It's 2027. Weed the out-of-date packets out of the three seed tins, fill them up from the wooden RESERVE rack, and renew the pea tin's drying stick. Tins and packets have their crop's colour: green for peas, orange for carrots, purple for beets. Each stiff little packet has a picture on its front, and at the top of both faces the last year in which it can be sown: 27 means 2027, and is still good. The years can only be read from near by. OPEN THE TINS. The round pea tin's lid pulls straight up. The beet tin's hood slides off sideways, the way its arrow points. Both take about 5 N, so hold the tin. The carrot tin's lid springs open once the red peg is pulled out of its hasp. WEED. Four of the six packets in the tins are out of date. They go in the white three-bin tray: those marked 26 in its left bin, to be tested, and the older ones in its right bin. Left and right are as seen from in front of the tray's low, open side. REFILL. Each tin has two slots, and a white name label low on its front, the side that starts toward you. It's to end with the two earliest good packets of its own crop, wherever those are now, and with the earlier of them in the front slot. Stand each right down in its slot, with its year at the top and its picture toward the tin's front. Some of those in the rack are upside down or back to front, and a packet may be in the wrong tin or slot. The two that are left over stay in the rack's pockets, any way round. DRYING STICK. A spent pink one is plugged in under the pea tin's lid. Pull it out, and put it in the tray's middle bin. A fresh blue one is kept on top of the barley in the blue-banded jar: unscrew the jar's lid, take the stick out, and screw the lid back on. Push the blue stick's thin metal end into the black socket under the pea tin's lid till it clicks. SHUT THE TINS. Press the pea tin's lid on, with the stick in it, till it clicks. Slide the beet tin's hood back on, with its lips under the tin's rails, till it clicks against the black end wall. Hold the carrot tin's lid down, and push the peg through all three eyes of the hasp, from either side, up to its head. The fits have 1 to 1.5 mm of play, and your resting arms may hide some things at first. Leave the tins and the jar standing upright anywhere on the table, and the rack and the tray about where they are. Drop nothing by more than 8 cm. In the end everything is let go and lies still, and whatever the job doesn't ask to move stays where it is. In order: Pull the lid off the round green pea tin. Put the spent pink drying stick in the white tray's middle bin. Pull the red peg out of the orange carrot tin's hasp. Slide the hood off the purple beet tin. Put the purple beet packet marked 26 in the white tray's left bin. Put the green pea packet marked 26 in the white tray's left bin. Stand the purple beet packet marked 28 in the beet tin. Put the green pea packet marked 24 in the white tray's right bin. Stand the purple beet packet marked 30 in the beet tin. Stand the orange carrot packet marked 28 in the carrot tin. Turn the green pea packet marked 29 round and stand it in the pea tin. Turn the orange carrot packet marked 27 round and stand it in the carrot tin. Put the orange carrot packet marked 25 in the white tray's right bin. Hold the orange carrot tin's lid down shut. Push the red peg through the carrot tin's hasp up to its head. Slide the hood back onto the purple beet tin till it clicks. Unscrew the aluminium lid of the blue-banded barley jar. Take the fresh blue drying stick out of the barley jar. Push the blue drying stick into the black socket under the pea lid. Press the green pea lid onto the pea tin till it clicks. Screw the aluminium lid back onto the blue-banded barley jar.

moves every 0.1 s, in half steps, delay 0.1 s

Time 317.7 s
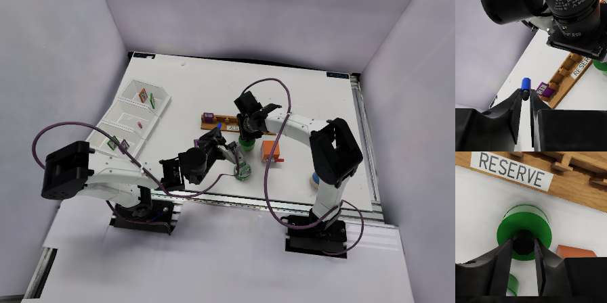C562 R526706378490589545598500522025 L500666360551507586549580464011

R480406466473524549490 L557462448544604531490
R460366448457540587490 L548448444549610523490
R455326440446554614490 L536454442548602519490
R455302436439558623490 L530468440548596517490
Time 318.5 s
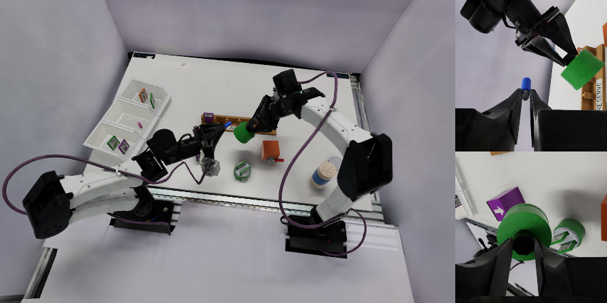C562 R526675371442578525568562461025 L504656355596498528508597478011

R492318443413532590490 L500454448554580496490
R498326448420526581490 L494446462557574492490
R499354456440516563490 L499446492553558488490
R500380460455508549490 L502438518551542484490
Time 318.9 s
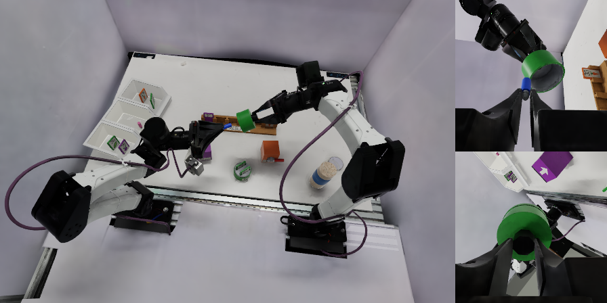C562 R529657369423562514534560428025 L503655355600495499505600493011

R494408462472500535490 L528434519545528485490
R490424465483496526490 L548430515541518486490
R491438469492496521490 L561436501529514489490
R491444471496494519490 L566452495517514492490
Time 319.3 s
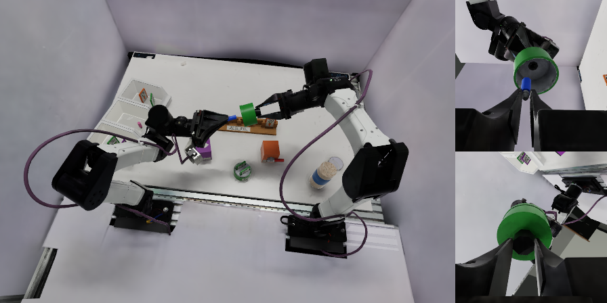C562 R529653367418557511527554421025 L510649358598491485510599508011

R491446473498494516490 L544472501506506497490
R487446471498492516490 L525480505
R480448468500490516490 L513484505
R479454470500490516490 L511490507
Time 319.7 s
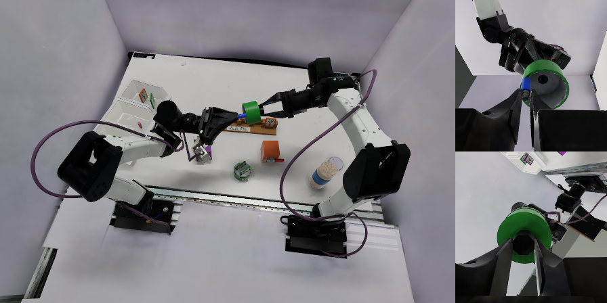C562 R531651368419557513525554420024 L514647357598490481513598513011

R479460470498490516490 L511494507
R479462472498490516490 L509496507494498503490
R479462472498490516490 L509496507492498503490
R479462472498490516490 L509498507492498503490
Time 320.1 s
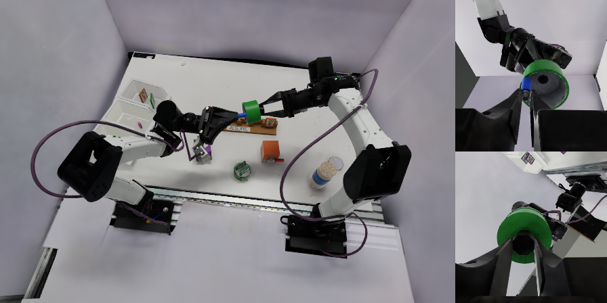C562 R531651368418556513525554420024 L514646357598489481513598514011

R479464472498488516490 L509498509492498503490
R479464472498488516490 L509498509492498503490
R479464472498488516490 L509498509492498503490
R479464472498488516490 L516504516490500503490
R479464472498488516490 L523512524490500503490
R479464472498488516490 L527516529488500503490
R477464470498488516490 L528518531486498503490
